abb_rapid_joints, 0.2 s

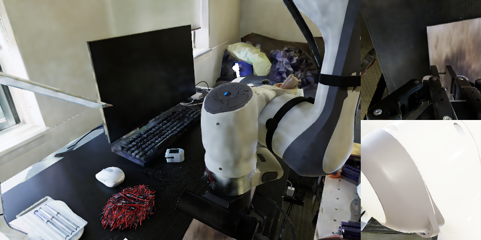R joints 48 17 -9 -153 -20 163 153, 292 228 29, 1 -17 -99, 100 -3 1, 15. Camera 158 611 497, 50 -75 -44, -84 -54 -5
MoveAbsJ [48.3,17.3,-8.7,-153.3,-20.1,163.4,152.6], vmax, fine, tool0;
g_MoveTo 15.1;

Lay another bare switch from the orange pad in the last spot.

MoveAbsJ [47.7,19.3,-8.0,-151.8,-18.3,163.4,151.2], vmax, fine, tool0;
g_MoveTo 0.2;
